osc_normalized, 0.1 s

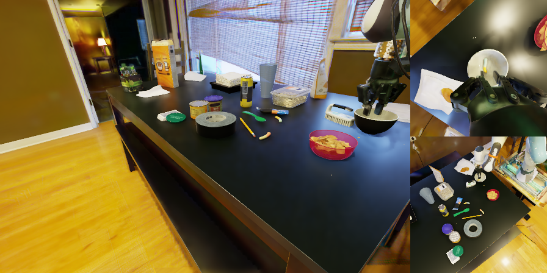R 319 -296 70, 1 0 -100, 61 79 0, 33. Camera 170 513 330, 71 -53 -45, -62 -78 -7

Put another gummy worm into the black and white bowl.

[0.101, 0.045, 0.061, -0.001, -0.001, 0.006, 0.25]
